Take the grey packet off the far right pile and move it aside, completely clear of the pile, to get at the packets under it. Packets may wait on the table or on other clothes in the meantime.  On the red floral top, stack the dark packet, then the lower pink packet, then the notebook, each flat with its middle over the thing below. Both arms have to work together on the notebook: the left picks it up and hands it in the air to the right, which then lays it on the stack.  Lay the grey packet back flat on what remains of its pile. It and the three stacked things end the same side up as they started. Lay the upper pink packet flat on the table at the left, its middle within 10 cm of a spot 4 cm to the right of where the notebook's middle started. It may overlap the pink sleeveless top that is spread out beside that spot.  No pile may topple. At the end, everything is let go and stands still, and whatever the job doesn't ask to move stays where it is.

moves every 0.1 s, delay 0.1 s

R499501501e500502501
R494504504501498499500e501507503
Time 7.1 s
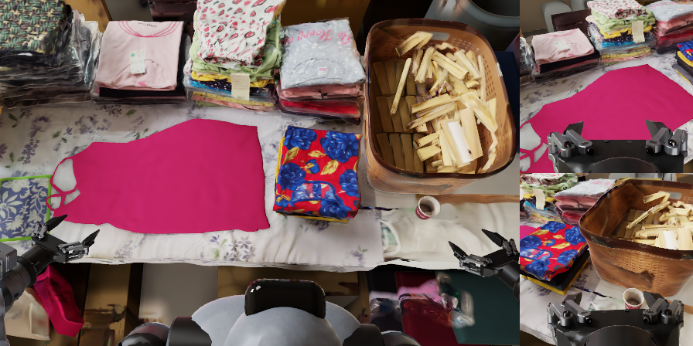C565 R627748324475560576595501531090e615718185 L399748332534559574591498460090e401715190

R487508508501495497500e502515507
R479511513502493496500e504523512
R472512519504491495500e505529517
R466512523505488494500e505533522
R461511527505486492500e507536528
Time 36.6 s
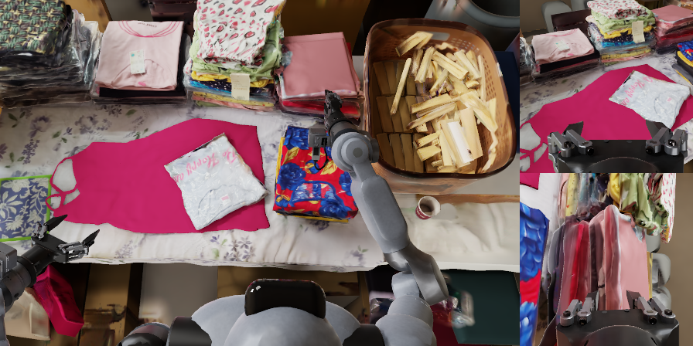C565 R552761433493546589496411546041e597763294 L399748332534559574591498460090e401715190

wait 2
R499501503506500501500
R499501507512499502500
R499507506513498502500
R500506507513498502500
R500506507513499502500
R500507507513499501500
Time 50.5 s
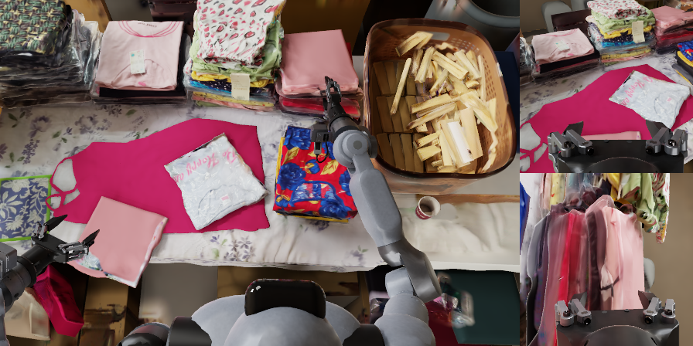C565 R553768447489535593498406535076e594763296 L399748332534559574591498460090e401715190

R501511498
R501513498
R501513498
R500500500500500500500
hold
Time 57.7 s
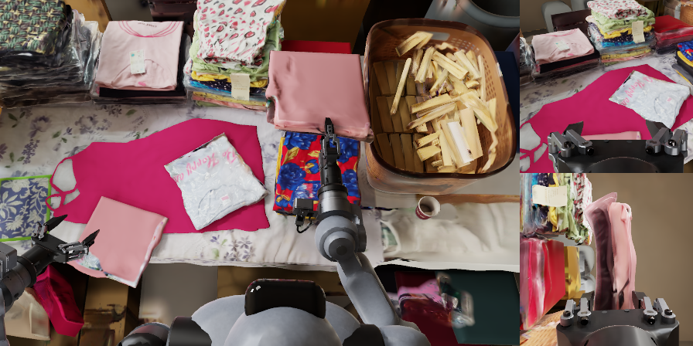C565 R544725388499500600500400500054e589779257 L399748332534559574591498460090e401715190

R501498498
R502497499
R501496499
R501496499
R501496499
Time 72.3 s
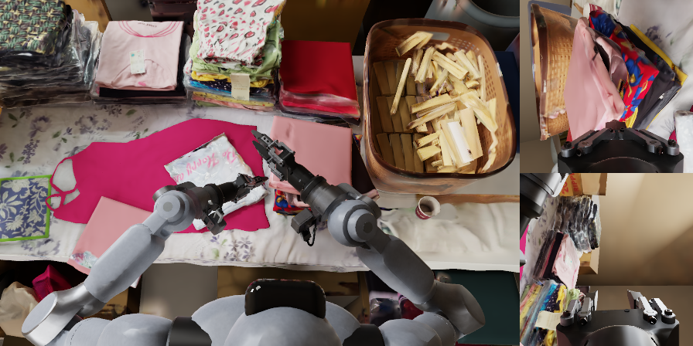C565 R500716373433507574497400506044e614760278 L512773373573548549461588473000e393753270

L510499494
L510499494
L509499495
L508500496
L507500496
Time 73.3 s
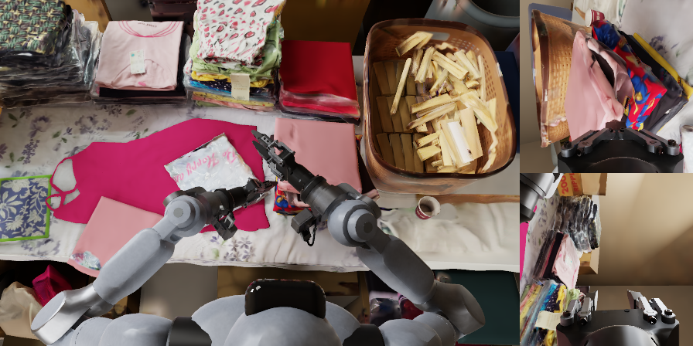C565 R500716373433507574497400506044e614760278 L518773369573548549461588473000e396756271

L504500497
L505500497
L506500497
L506500497
L506500497
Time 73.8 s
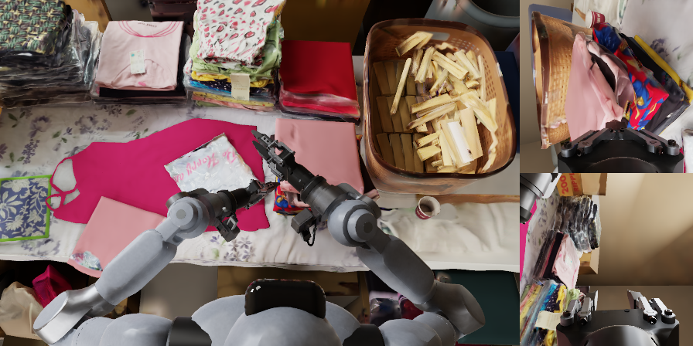C565 R500716373433507574497400506044e614760278 L520773369573548549461588473000e397756271

L506499496
L506499497
L504499498
L502500499
hold
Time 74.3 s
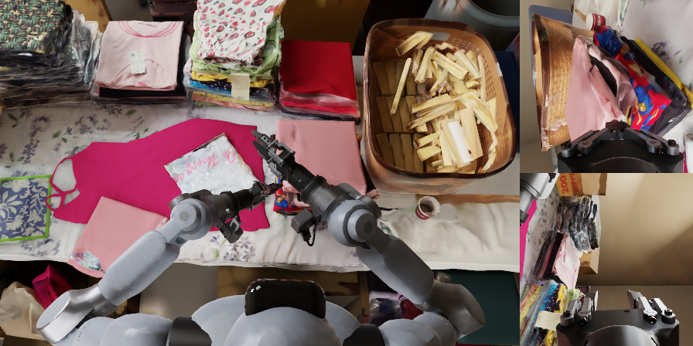C565 R500716373433507574497400506044e614760278 L521773368573548548461588473000e398757271

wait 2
L496497499
L490495499
L485494500
L485495500499499500500
L486494500
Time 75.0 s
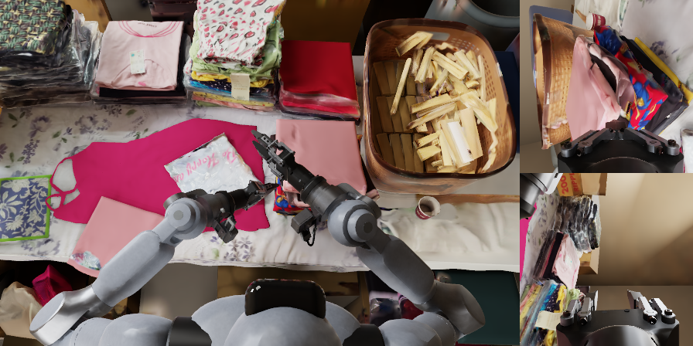C565 R500716373433507574497400506044e614760278 L518772367573548548461588473000e396755270

L488495499
L488496501500499501500
L490495502
L490495503499499501500
L490496502
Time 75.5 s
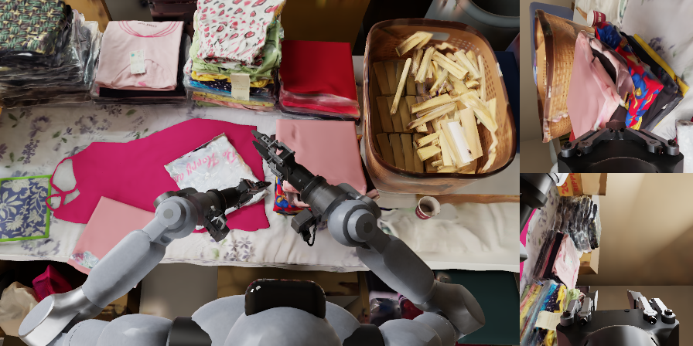C565 R500716373433507574497400506044e614760278 L513769367572549549461587471000e392751269

L491495503500499501500
L492496502
L494497502500499501500
L494497502
L494497502
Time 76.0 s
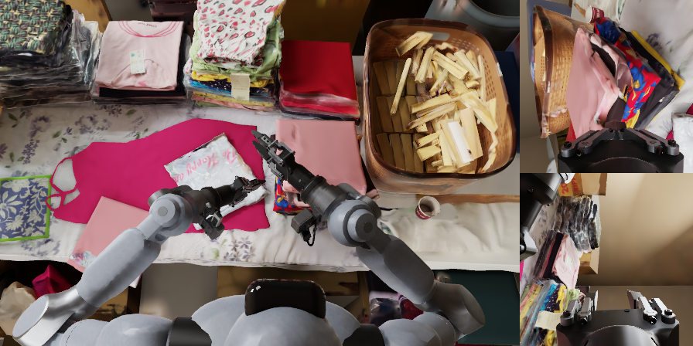C565 R500716373433507574497400506044e614760278 L509768368571550549460586470000e390749268

L494497502500499501500
L494498502
L495497501
L494497502499499501500
L495497501
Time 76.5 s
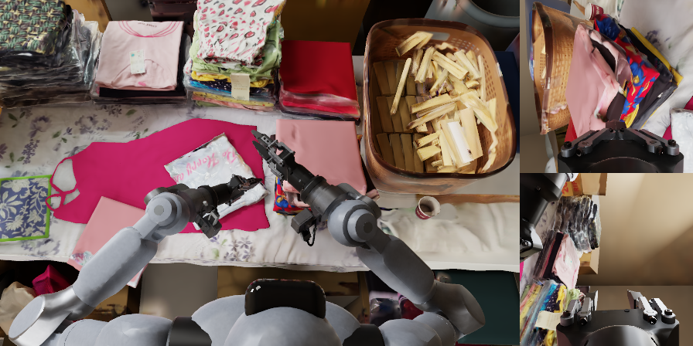C565 R500716373433507574497400506044e614760278 L507767369570551550459586469000e389748268

L495496502
L495497502
L494497502
L494498502500499501500
L495498502
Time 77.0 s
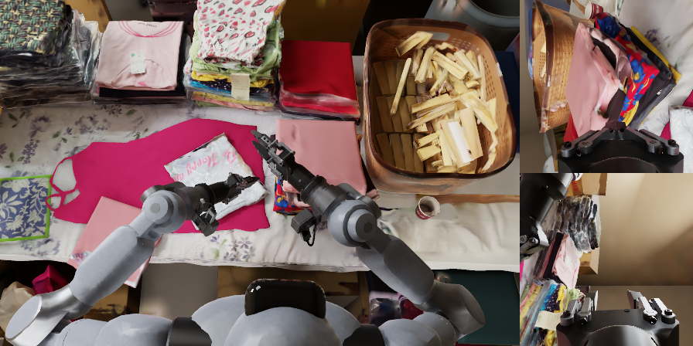C565 R500716373433507574497400506044e614760278 L505765369569552550459585468000e388747268

L498499501
hold
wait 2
L495503506499499501500e500500502
L485513520497496503500e502500508
L471525539495492505500e504501515
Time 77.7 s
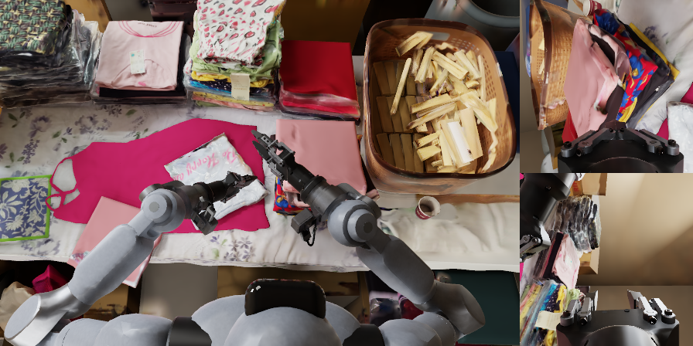C565 R500716373433507574497400506044e614760278 L503766371567554550458584467000e388746270

L458535555493489507500e507501523
L446541564491487508500e508499529
L438542567490485509500e509497533
L433540564489485509500e510494535
L433534558489485509500e510492535
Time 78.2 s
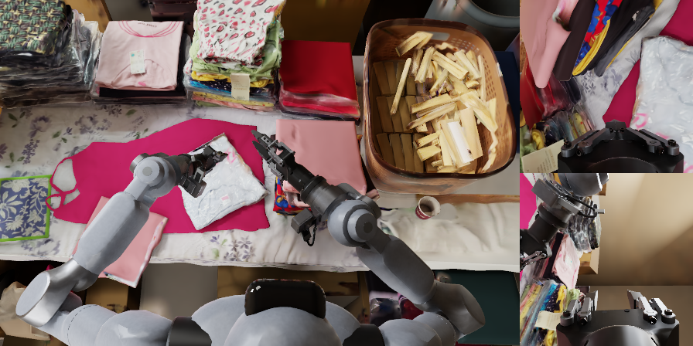C565 R500716373433507574497400506044e614760278 L478784399548569553456572446000e392746282

L435528550490486508500e509490532
L444521539492488507500e508490528
L456515528493490505500e506491521
L474508516496494503500e504494514
L489503507498498501500e502498506
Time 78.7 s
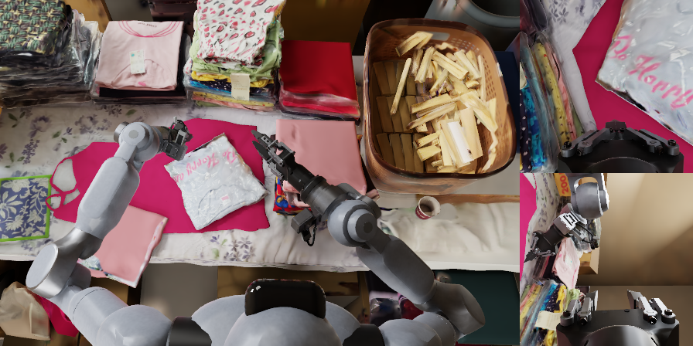C565 R500716373433507574497400506044e614760278 L451795419528582550461558428000e395741295

L498502501
hold
hold
hold
R499511503499501499500e500501499
R494542509494503498500e497504495
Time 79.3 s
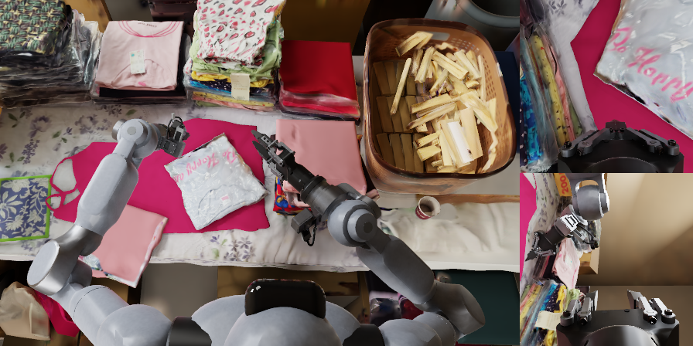C565 R500717373433507574497400506044e614761278 L450796420527583549461556427000e396741296

R486584512488505497500e494509490
R479620505485506494500e491513485
R476642489484505490500e489514482
R474645470486503488500e489514481
R476630457490501488500e489512482
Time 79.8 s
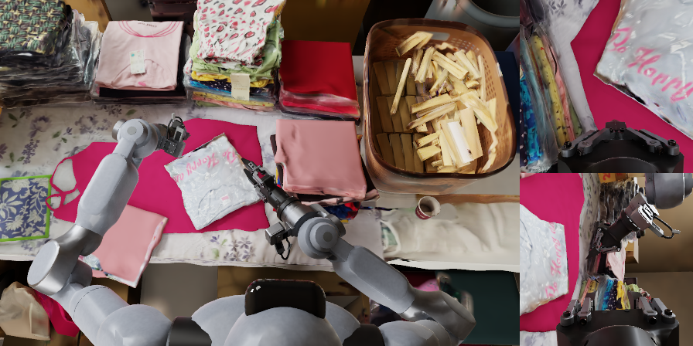C565 R492765374442527577488404525044e610765272 L450796420527583549461556427000e396741297

R480603453493499489500e491510485
R488564466496499493500e494506491
R495525485498499497500e498502496
R500505497
hold
